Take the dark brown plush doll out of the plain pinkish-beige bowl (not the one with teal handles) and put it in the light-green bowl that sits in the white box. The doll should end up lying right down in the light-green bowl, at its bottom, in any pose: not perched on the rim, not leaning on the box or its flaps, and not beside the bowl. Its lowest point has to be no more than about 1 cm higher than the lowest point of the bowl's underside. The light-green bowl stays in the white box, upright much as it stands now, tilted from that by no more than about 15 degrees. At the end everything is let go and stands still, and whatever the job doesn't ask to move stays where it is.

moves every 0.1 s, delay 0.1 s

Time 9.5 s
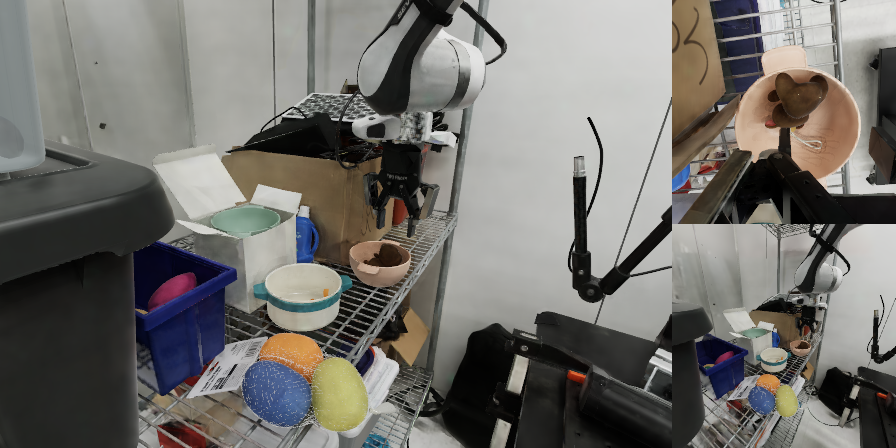C521 R531563420501600502581501442060e576434329

R493496505499499503500
R494497503499500503500
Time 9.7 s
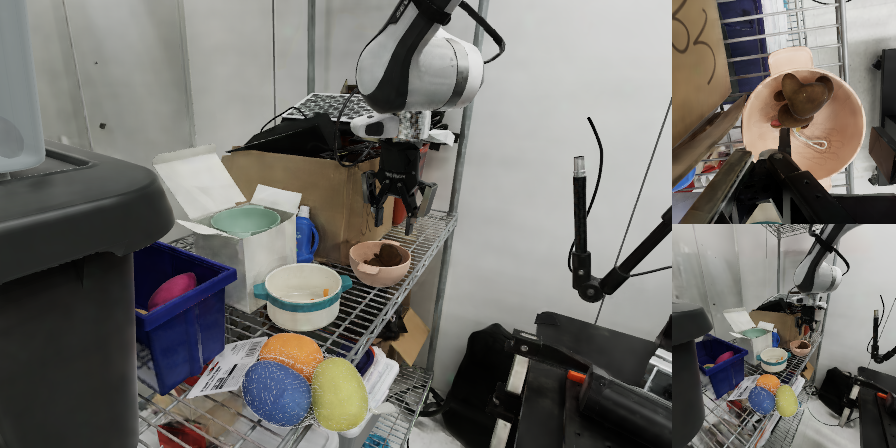C521 R530562421500600503582502442060e576434329

R496499502
R498500501
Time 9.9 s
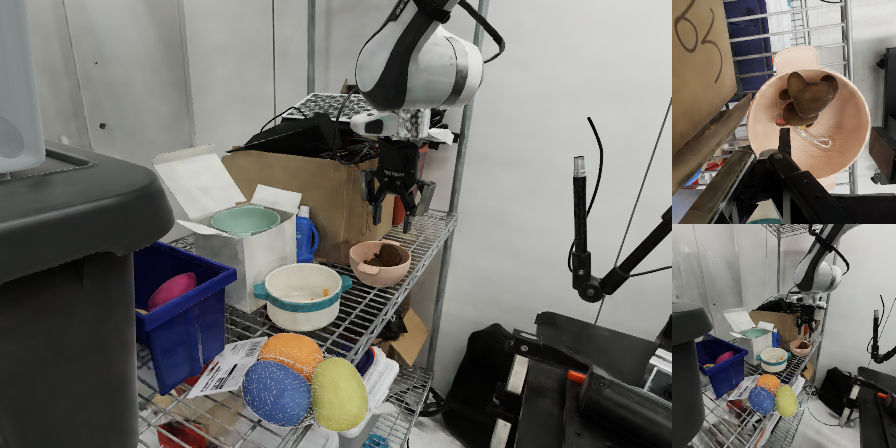C521 R529561422498600503582503442060e576434330

hold
hold
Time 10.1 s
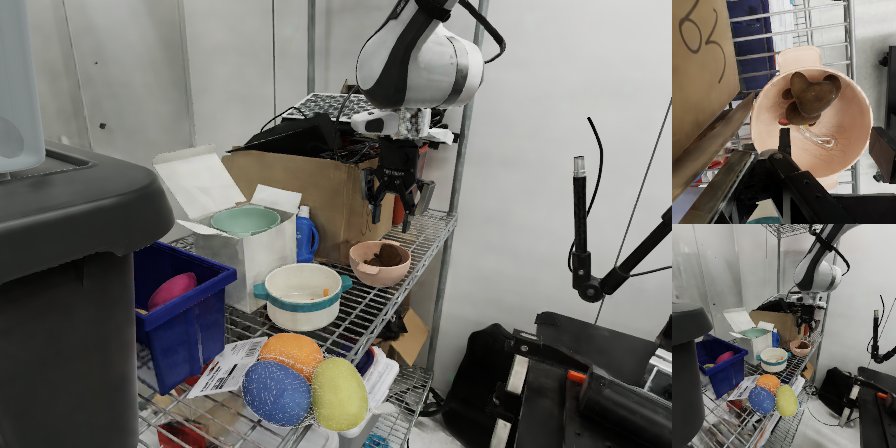C521 R529561422497600502581504442060e576434330

hold
hold
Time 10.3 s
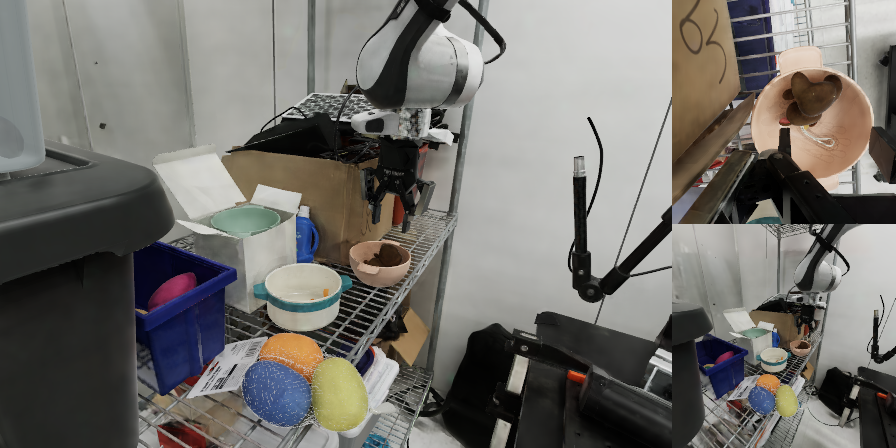C521 R529561422497600502582504442060e576434330

hold
hold
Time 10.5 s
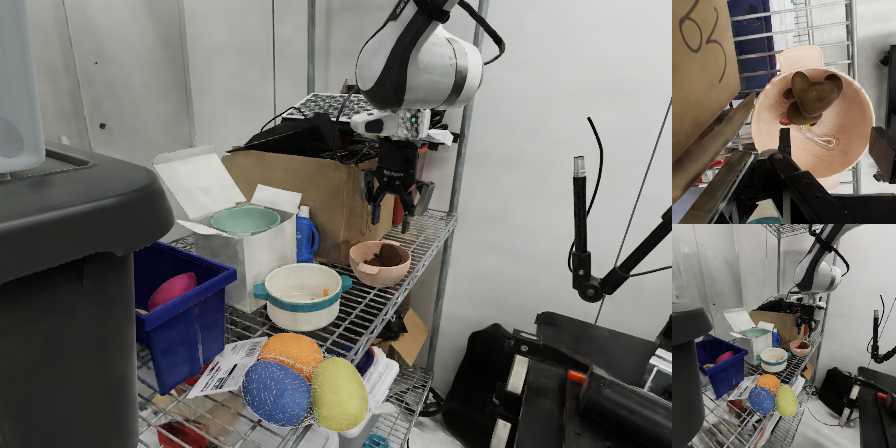C521 R529562422497600502582503442060e576434330

hold
hold
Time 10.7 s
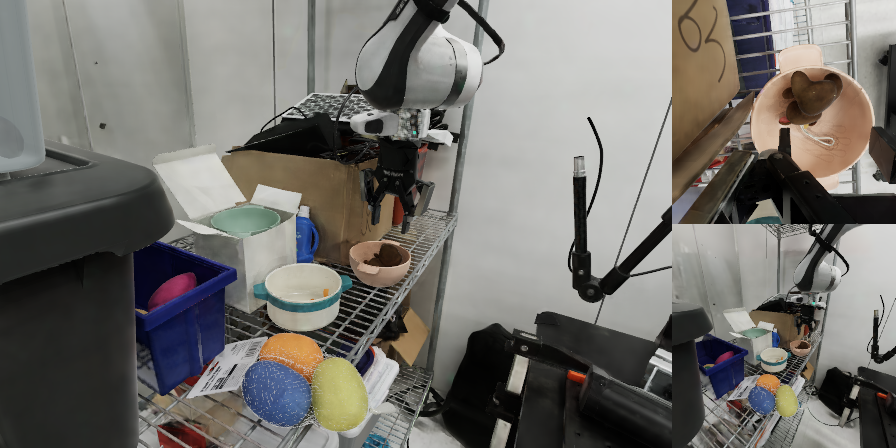C521 R529562422497600502582503442060e576434330

R500506501501500501500
R499512502501500502500
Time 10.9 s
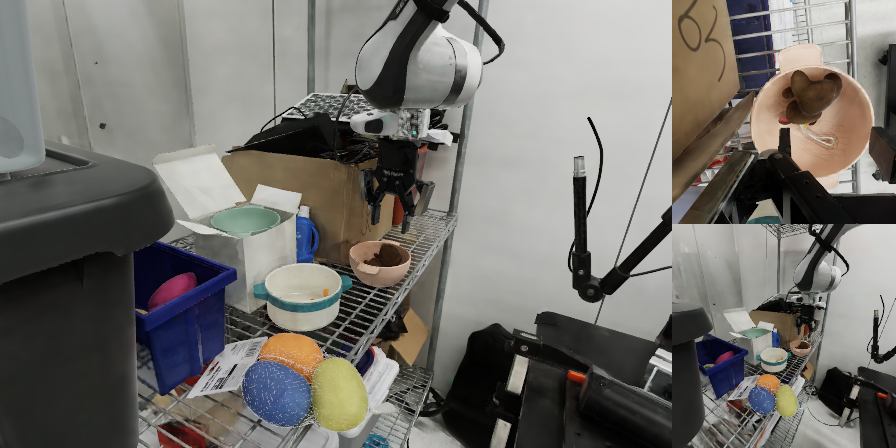C521 R529562422497600502582503442060e576434330

R497528503503499504500
R496541506505499506500
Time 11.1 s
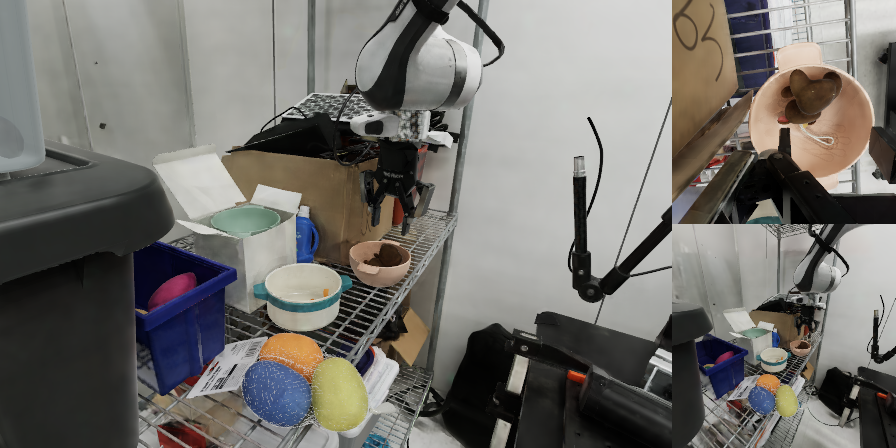C521 R528563421497600501582503442060e576435331

R496548507505499505500
R497550506504499504500
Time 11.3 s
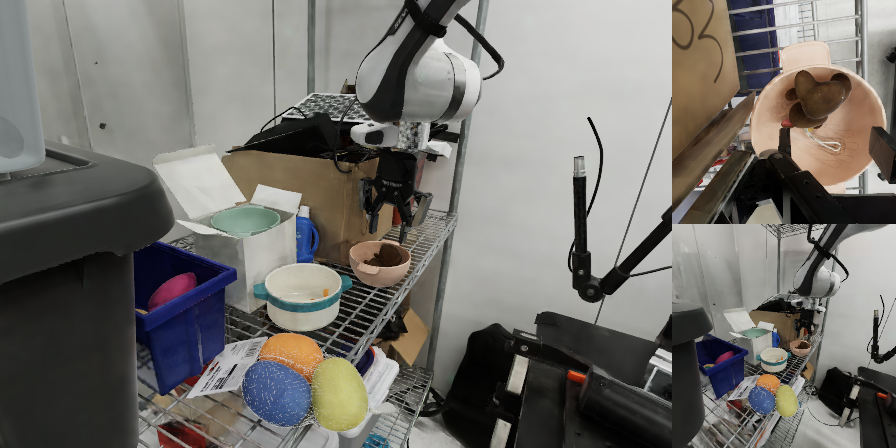C521 R528568422494600502582506443060e576438332

R497540506504500502500
R495530508504500502500
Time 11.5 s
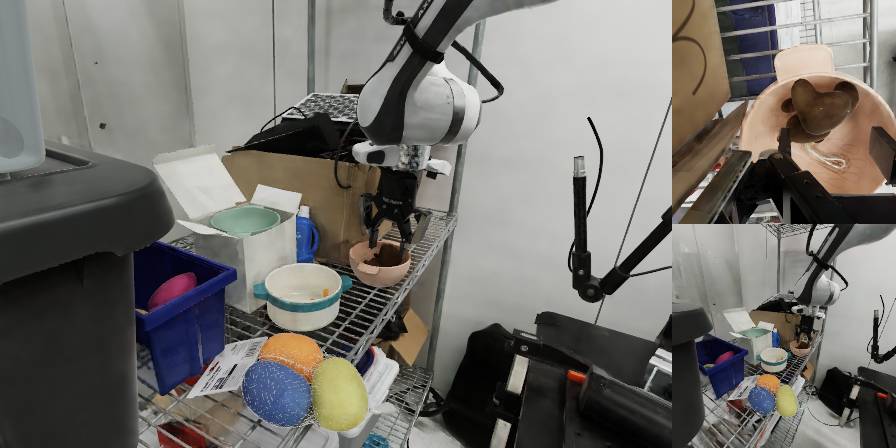C521 R528576421493600502582507443060e575442335

R494520509504500502500
R494515509503500502500
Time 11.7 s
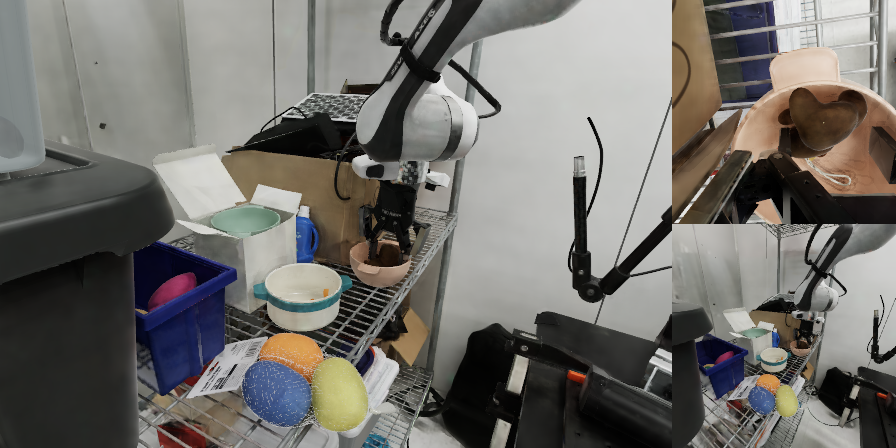C521 R528581421493600503582507443060e575445336

R495509508503500502500
R496505507503500502500
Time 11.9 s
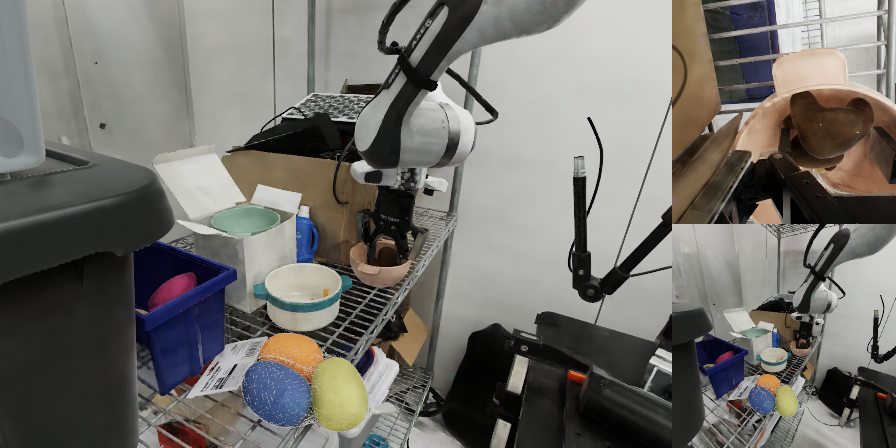C521 R527583422493600503582507443060e574447337

R497503506503500501500
R497502505503499501500
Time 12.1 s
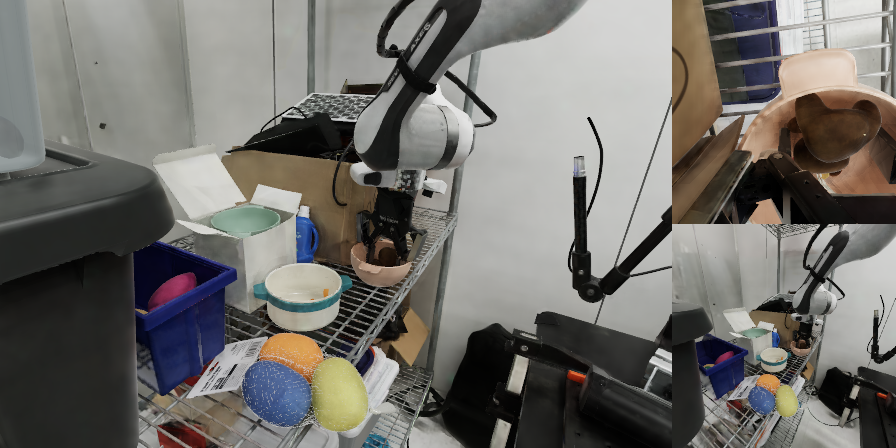C521 R527584422493600503582508443060e574447337

R498502505503499501500
R499502504503499501500
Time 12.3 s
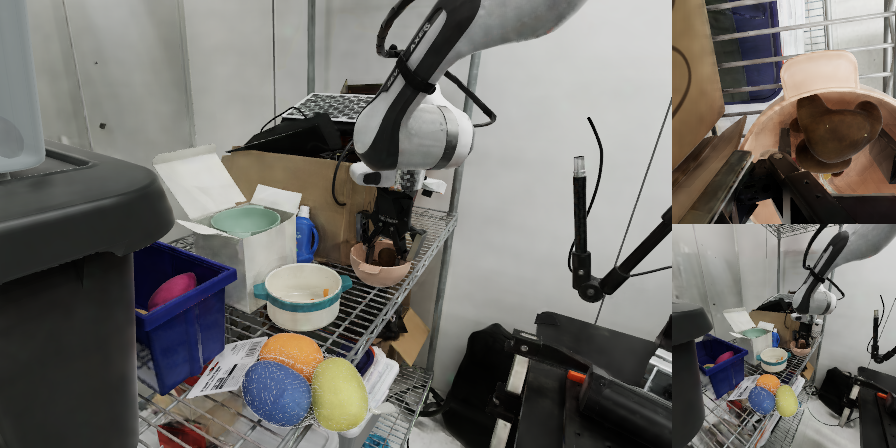C521 R527584423492600503582508443060e574448337

R499502503
R500501502
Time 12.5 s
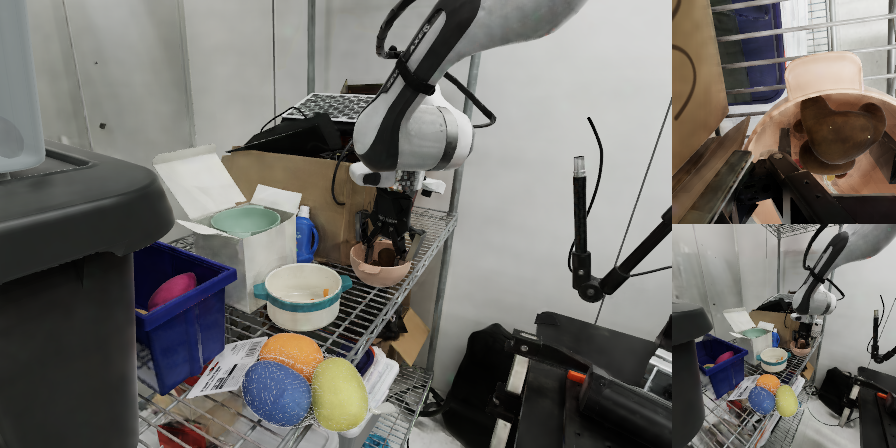C521 R526584423492600504582509443060e574448337

hold
hold
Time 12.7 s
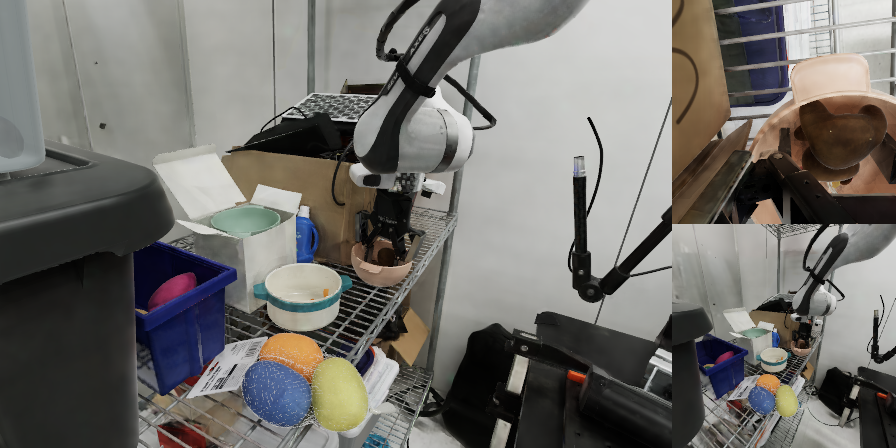C521 R526584424492600505582510443060e574448337

hold
hold
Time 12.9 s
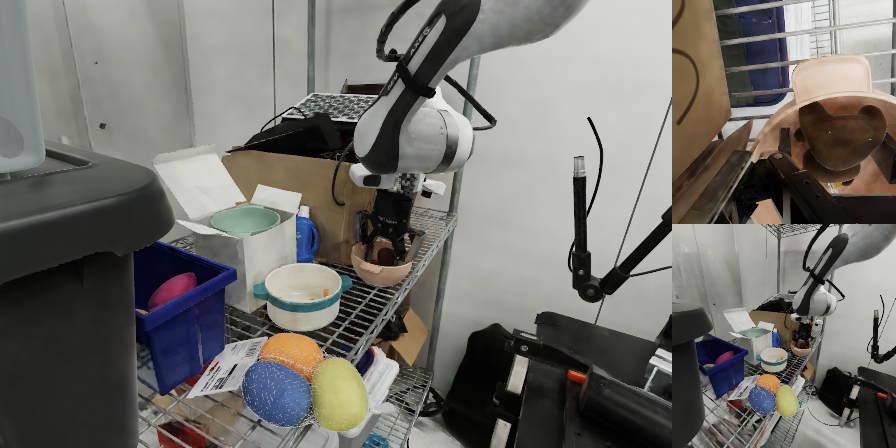C521 R526584424491599505582510443060e574448337

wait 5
R500497497
R499496495
R500494495500500500487
R500492496500500500487
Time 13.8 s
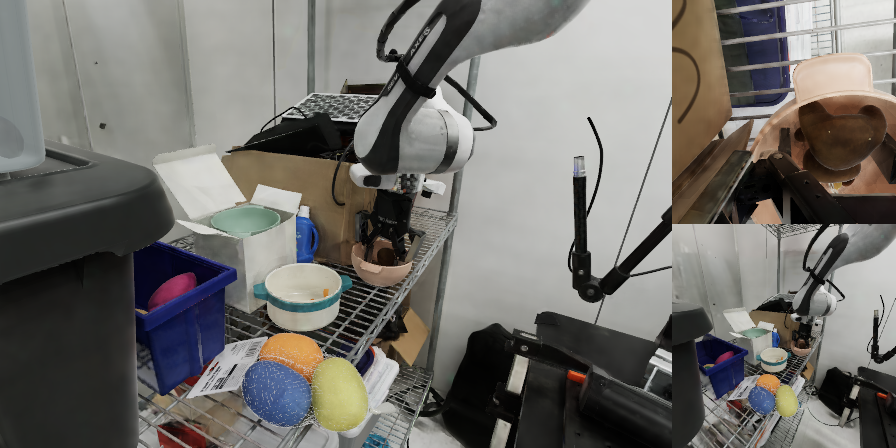C521 R526584424491599506582511444058e574448337

R500490496499500499464
R501489496499501499473
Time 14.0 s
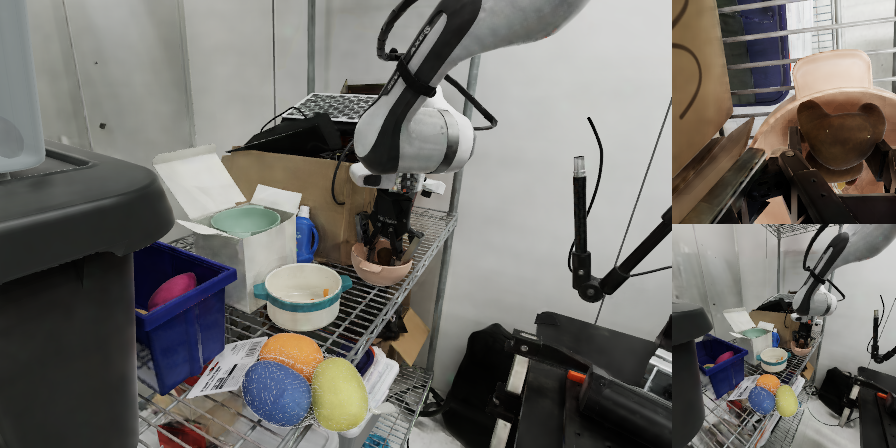C521 R526584424491599506582511444046e574448337

R501488497499501499474
R501487496499501499476
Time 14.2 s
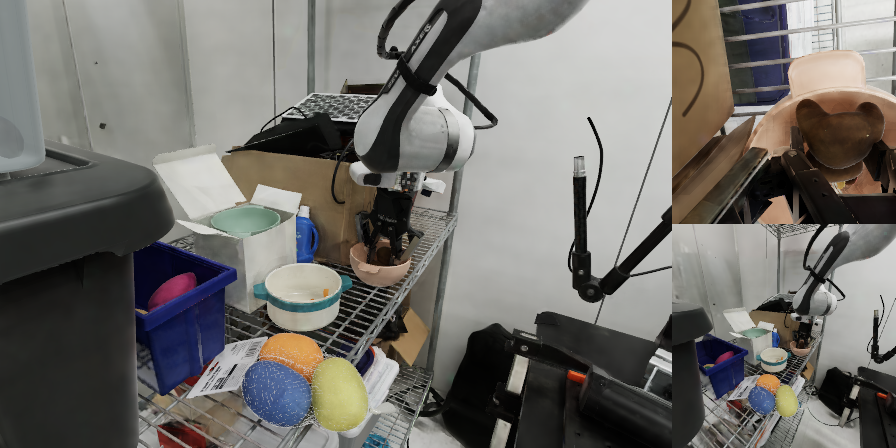C521 R526583424491599506582511444045e574447337

R503487496499501499476
R504488495499501499476
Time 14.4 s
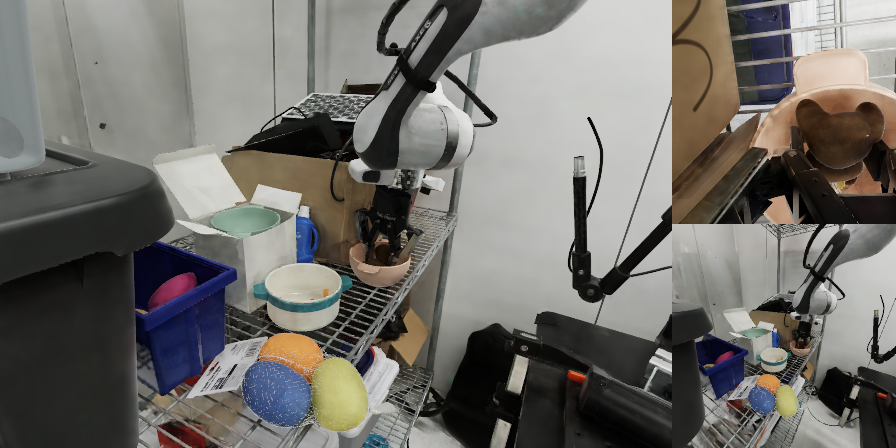C521 R525582424490599507582512444045e574447337

R505490495
R505492495
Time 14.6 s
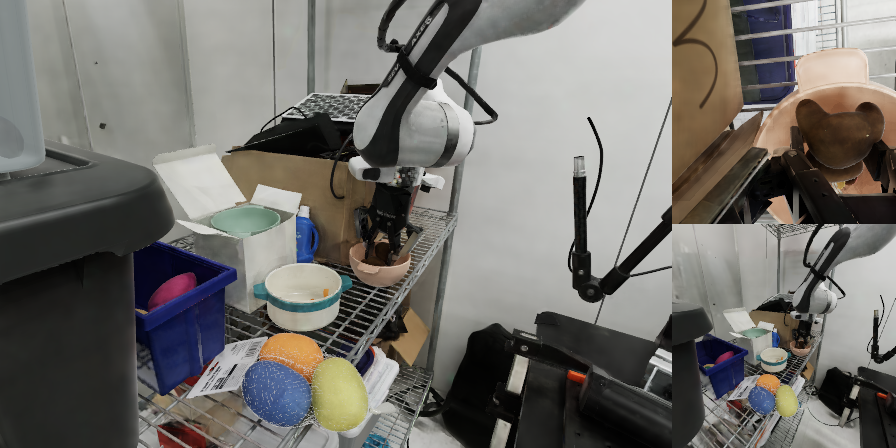C521 R525581424490599507582512444045e575446337

R505494495
R505495495
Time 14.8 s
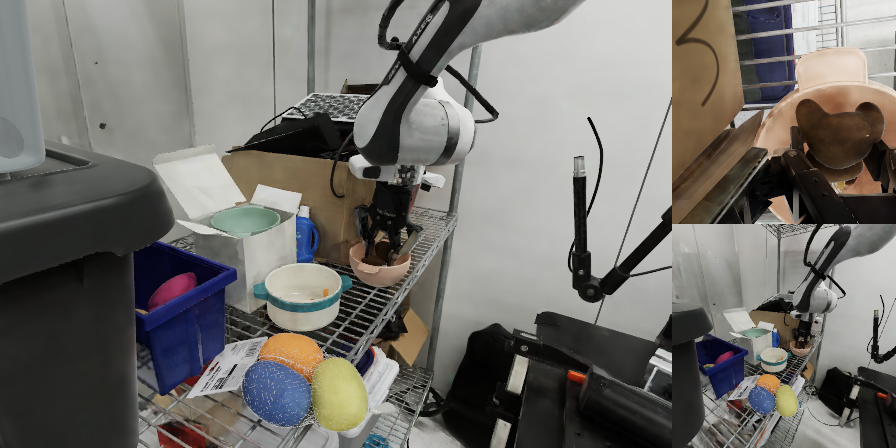C521 R525580424490599507582512444045e575446337

R505495495
R505495496
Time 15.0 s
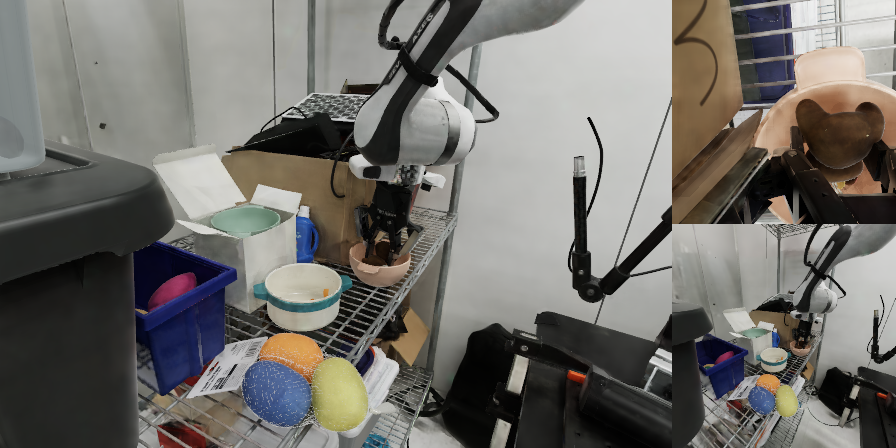C521 R525580424490599507582512444045e575445336

R504496497
R503497497
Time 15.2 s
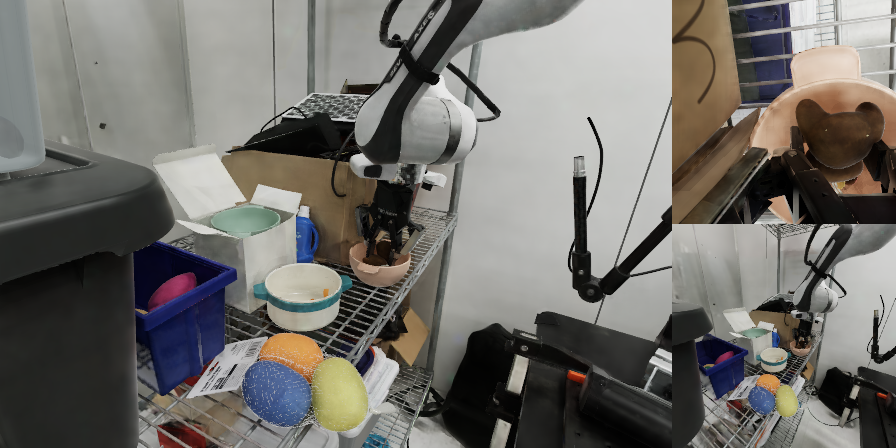C521 R525580423490599507582512444045e575445336

R503499498
R502500499
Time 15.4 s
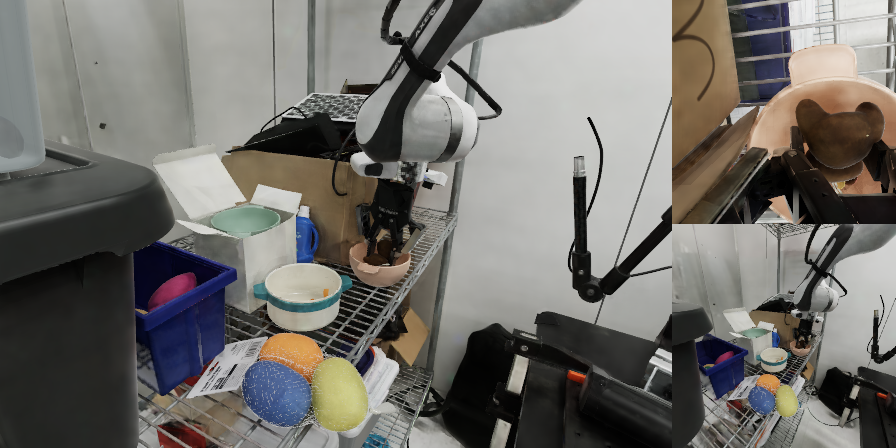C521 R526579423490599506582512444045e575444336

hold
hold
